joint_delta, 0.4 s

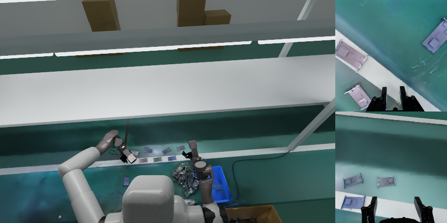R joints -7 13 1 -125 6 60 7, 471 -230 129, 81 13 -57, 16 -99 0, 70. L joints -98 34 125 -69 -16 -23 -64, 475 226 57, -11 -10 -99, -66 75 0, 24. Camera -121 -63 1201, 68 -3 -73, -7 -100 -3

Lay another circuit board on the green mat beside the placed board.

L569362473733410698469501
